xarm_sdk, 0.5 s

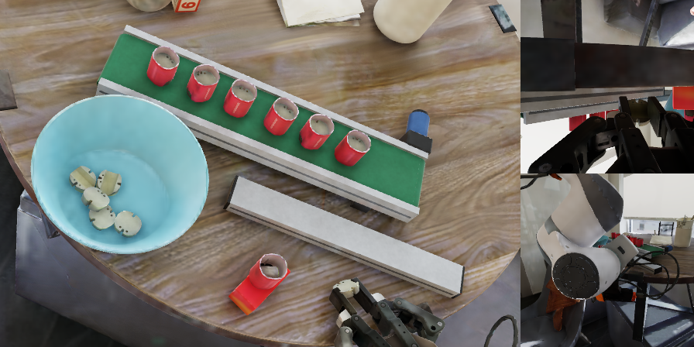R 477 -357 22, 88 33 -33, -35 94 1, 25. Camera 298 0 711, 40 -34 -85, -14 -94 31
arm.set_servo_cartesian([476.8, -356.9, 22.5, 178.9, 70.8, -160.4])
arm.set_gripper_position(238)

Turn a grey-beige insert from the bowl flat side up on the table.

arm.set_servo_cartesian([478.7, -360.0, 15.6, 180.5, 70.6, -158.8])
arm.set_gripper_position(1)
